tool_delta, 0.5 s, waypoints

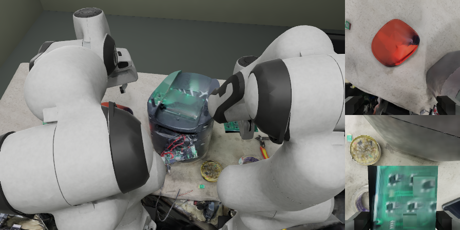R 240 808 634, 8 100 0, -5 0 100, 69. L -206 668 648, 1 100 -1, 94 0 33, 78. Camera 971, 0 77 64, 100 0 0

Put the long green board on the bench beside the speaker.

R504517589501500520496 L500500500
